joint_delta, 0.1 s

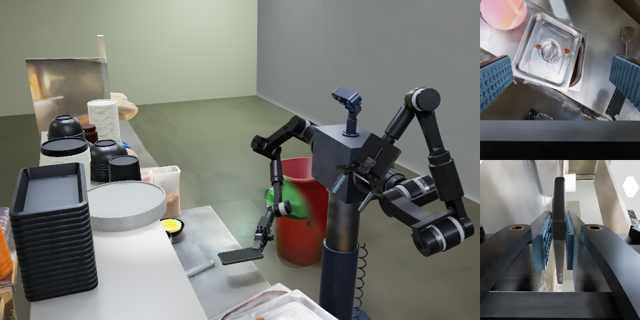R joints -60 47 -100 -118 31 67, 460 31 94, 53 85 0, 1 0 100, 11. L joints -73 4 -103 77 -127 121, 352 496 502, 57 1 -82, 50 -80 34, 84. Torso joints 243. Base. Head 0 38. Camera 995 1538 1063, -28 -90 -34, -95 30 0

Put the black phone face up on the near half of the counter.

R461514551402532557489 B500500500 E500499
